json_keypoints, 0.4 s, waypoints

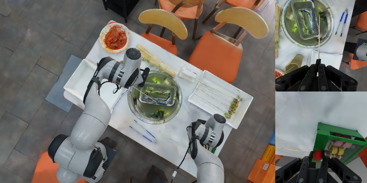R 415 -282 80, -48 -15 -86, 31 -95 0, 33. L 506 305 280, -23 -3 -97, -96 -18 23, 3. Camera 352 144 1475, 12 8 -99, 52 -85 0
{"right": {"points": [472.4, -263.5, 184.1, 406.8, -256.7, 80.4, 423.3, -307.3, 80.3]}, "left": {"points": [534.0, 308.5, 396.5, 495.2, 303.3, 282.5, 517.0, 307.3, 277.2]}}

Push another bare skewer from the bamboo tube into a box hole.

{"right": {"points": [468.2, -263.9, 172.4, 402.9, -258.9, 68.4, 420.2, -308.9, 68.6]}, "left": {"points": [476.7, 227.7, 329.5, 446.1, 196.0, 217.4, 465.4, 199.1, 213.1]}}
